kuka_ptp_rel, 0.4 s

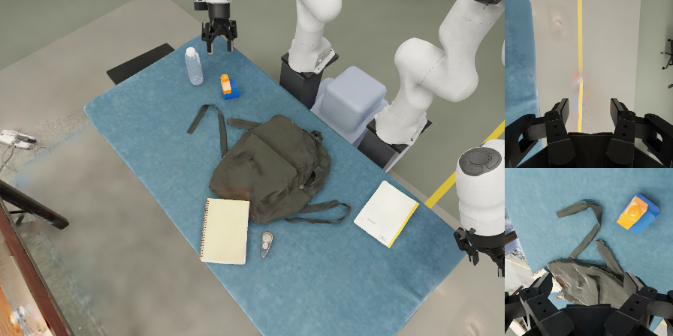R joints -23 -28 -3 -159 44 132 -16, 389 -334 253, 38 41 -83, -91 0 -41, 85. L joints 2 -7 42 -134 58 143 135, 375 691 285, 0 61 -79, 0 79 61, 50. Camera 907 426 1093, -30 -35 -89, -75 66 0

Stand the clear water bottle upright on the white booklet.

R: PTP_REL {A1 -4.78, A2 4.56, A3 2.01, A4 5.28, A5 -7.69, A6 -1.09, A7 12.17}
R: GRIP(85.0)
L: GRIP(49.6)
